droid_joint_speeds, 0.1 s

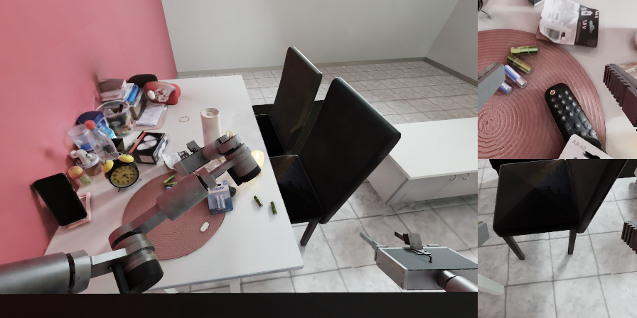R joints 64 -69 -69 -139 29 65 3, 394 -387 123, 78 3 -62, 2 -100 -2, 92. L joints -127 -123 136 -58 40 108 -86, 646 169 162, 52 49 -70, 69 -72 1, 68. Torso joints 653. Base. Camera 143 -2 674, 71 0 -71, 0 -100 -1

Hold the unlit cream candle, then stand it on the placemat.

[0.00, 0.00, 0.00, 0.00, 0.00, 0.00, 0.00, 0.00, 0.00, 0.00, 0.00, 0.00, 0.00, 0.00, 0.00, 0.26, 0.000, 0.046, -0.009, -0.06]
